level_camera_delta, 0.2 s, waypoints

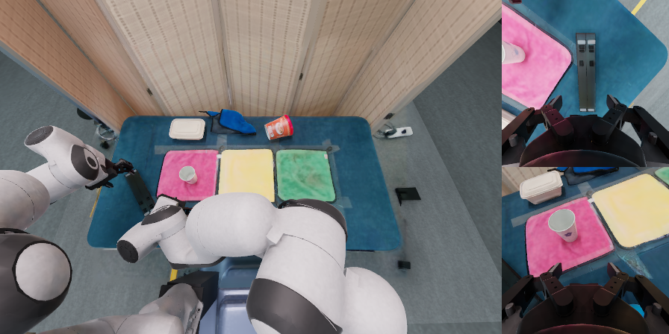R -291 778 178, 9 82 57, 94 12 -33, 85. L -552 719 268, 0 100 0, -80 0 -60, 85. Camera 875, -1 91 41, 100 1 0

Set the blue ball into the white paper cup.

R526484458481513511501 L500500500500500500500
